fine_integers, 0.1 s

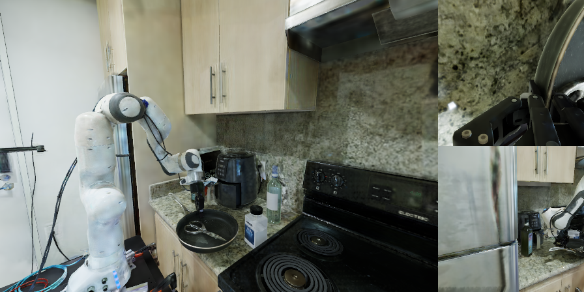R 405 -17 68, -14 -47 -87, -26 -83 49, 9. Camera -48 -737 549, 62 77 -15, 78 -62 -1
40456,-1654,6805,25983,-3998,-961,863

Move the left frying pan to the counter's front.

40288,-2491,2839,25622,-3438,-1009,0
